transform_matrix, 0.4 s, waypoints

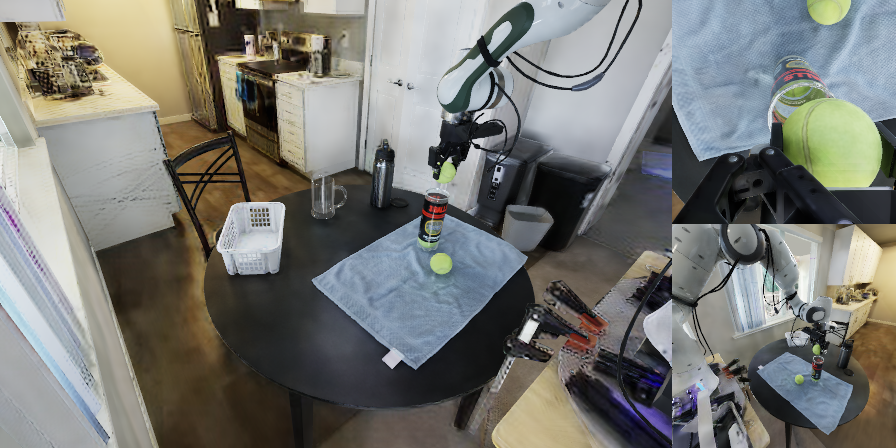R 630 -202 294, 1 0 -100, 16 99 0, 64. Camera 83 647 735, 66 -52 -55, -61 -79 2
matrix: -0.987 0.161 0.009 0.630 0.161 0.987 -0.001 -0.202 -0.009 0.001 -1.000 0.294; gripper: 0.064

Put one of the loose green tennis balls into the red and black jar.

matrix: -0.987 0.161 -0.005 0.639 0.161 0.987 0.002 -0.214 0.005 0.001 -1.000 0.289; gripper: 0.024
